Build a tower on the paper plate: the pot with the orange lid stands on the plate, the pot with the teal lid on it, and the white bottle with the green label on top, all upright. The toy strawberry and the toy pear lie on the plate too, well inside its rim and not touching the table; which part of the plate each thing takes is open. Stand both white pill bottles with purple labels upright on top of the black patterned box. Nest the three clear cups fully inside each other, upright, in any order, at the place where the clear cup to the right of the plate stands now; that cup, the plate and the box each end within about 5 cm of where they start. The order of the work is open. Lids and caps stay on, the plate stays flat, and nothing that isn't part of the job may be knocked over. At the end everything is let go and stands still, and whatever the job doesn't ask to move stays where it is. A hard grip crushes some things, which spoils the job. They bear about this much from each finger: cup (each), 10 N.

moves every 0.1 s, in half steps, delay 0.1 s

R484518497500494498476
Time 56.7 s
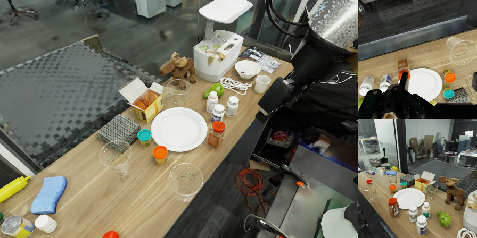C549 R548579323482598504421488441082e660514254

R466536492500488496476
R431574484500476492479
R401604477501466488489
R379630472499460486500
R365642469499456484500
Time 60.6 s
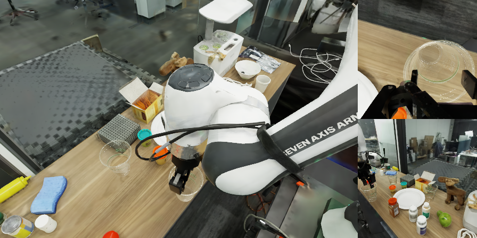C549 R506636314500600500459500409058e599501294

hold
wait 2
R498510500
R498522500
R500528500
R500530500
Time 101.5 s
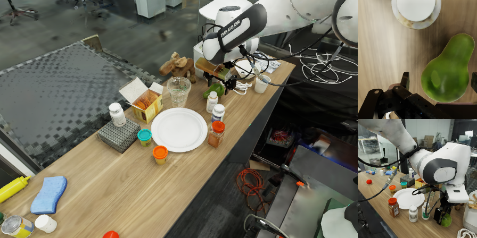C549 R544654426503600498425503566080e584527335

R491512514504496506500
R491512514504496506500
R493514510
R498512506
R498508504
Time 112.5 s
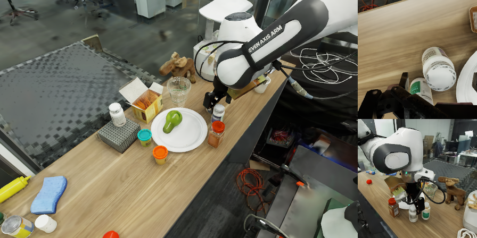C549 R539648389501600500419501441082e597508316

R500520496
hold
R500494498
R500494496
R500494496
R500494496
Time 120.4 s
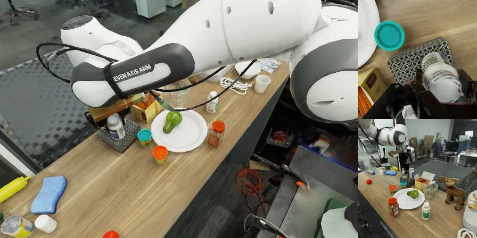C549 R448636360501600500419501442047e556542316

R498504502500500502529
R500504502500500500529
R502500498498500500521
R502460496498500500513
R500424496
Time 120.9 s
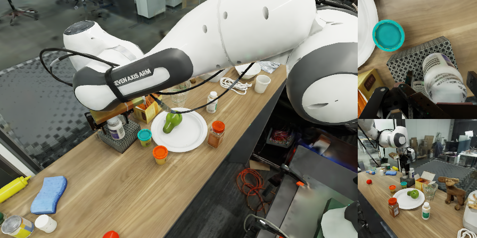C549 R448638361500600501419501442075e556542316

R503374488
R509338476
R518372421492494494500
R523422371489488489500
R527488331487484487507
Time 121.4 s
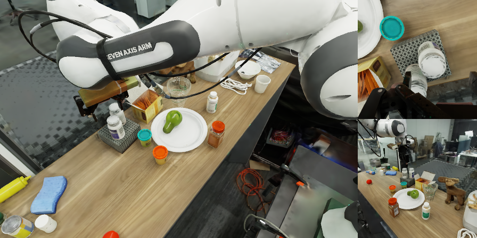C549 R446618356499600501420500440075e558537313

R532534311485484485507
R538552310485484485505
R539552318485484487500
R539546324485484489500
R537540326486486491500
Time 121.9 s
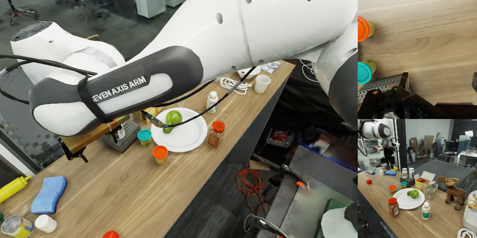C549 R447629323508600495427502431082e557534305

R537538326486486491500
R535538326486486491500
R532534337486486491500
R530532351486488493500
R522522387488492495500
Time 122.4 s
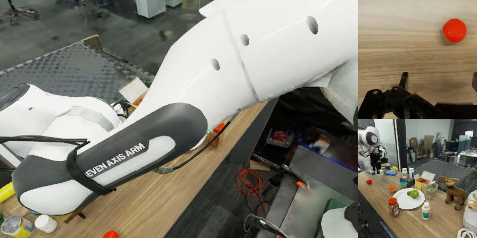C549 R451639292515599491435503424082e555534298

R516516415490494495500
R513504451492498498500
R509496472492500500500
R507490484492502500500
R507488486494502500500
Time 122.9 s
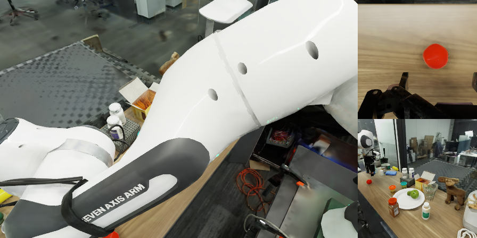C549 R452643284516598490437502422082e554535295

R507488486494502500500
R507488486494502500500
R507488488
R508488492
R508490496
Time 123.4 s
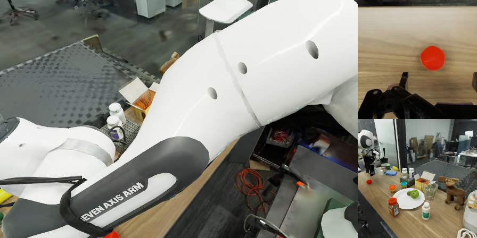C549 R452642282516598487436501423082e554534295

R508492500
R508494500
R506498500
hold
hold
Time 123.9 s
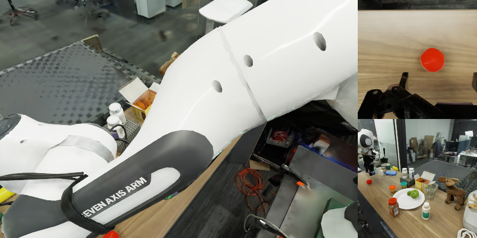C549 R454641282516598487436500423082e555533295

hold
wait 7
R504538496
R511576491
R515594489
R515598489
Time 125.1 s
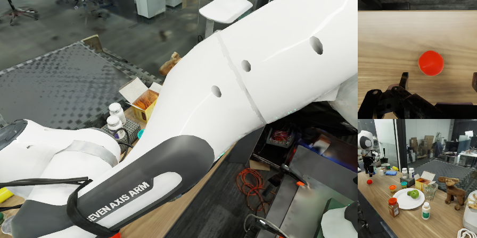C549 R455647281516598487436500423082e555534295

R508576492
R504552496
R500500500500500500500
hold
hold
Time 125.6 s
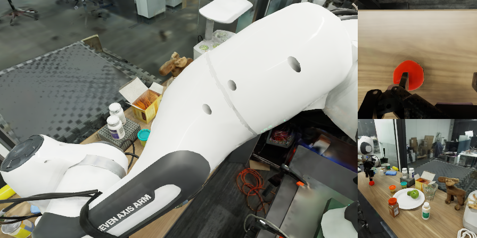C549 R456652280516598486436499423082e554535296

hold
R507476516
R514452533
R525446557
R538450572500496496500
R539466556500496494500
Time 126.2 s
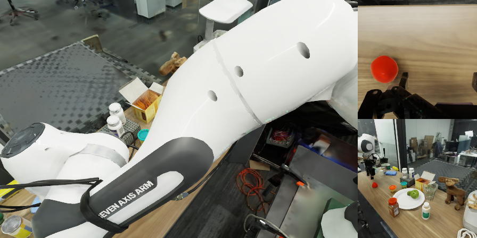C549 R456647287514598486435499424082e556533297

R532482532500496494500
R524492509500496494500
R518496497500496496500
R516496495500496496500
R514494497500496496500
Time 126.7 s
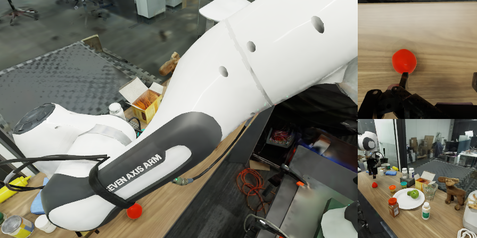C549 R459645291515598487435499424082e558530299

R510494497
R506494498
R502498500
hold
R500502504
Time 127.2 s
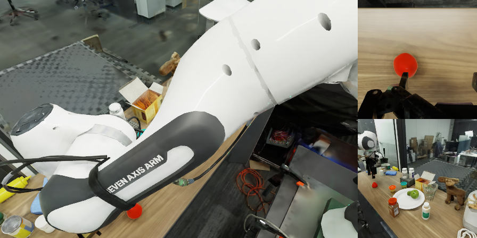C549 R460644290516598487437500423082e559529299

R500502504
hold
hold
hold
hold
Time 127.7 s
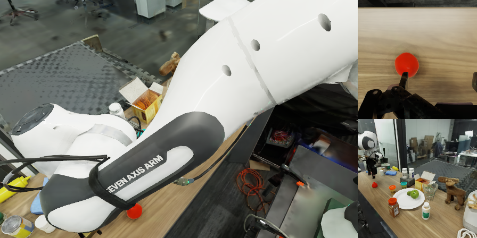C549 R460644291517598487437500423082e559528298

R509496511504490506500
R521492521507482512500
R536486538513470523500
R547482551519462529500
R553480551519462529500
R554480545517466525500
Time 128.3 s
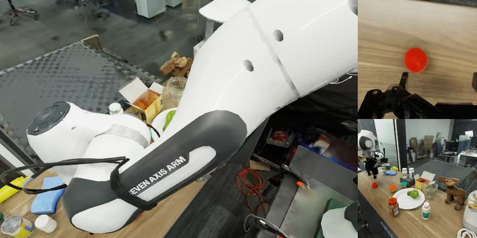C549 R464643296508600494450499413082e564523298

R539484528511478519500
R523490515507486512500
R510494507506492508500
R498498504504494508500
R494500506504496506500
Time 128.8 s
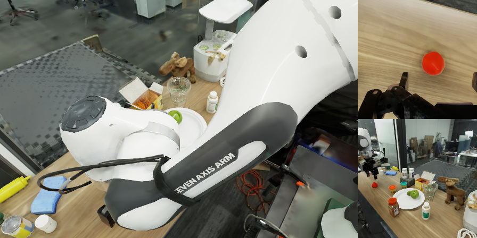C549 R470641299503600499457500409082e571516297

R492500506504496506500
R492500504502498504500
R494498500
R496498498
R498498496
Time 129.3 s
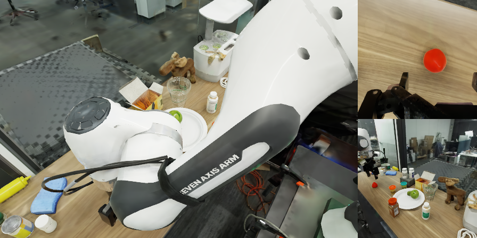C549 R469641300501600500459500409082e572516297

hold
hold
R500540498
R500578496
R498596496
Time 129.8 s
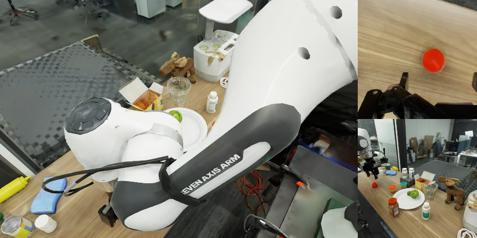C549 R469643299500600500460500408082e571517298

R496602498
R492582502
R490560505
R488536507
R486518507
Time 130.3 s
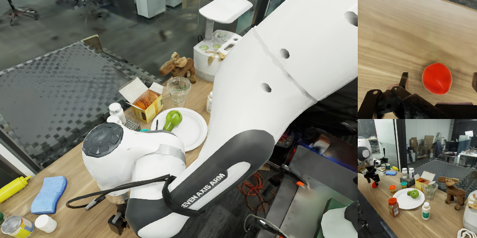C549 R471656298501600499461499408082e566521299

R486510505
R486510505
R486510505
R486510505
R486510505
R488508501
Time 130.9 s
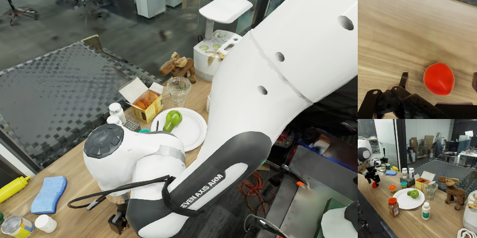C549 R470657299500600499459499409082e566522299

R492508500
R496504500
hold
hold
R504496502
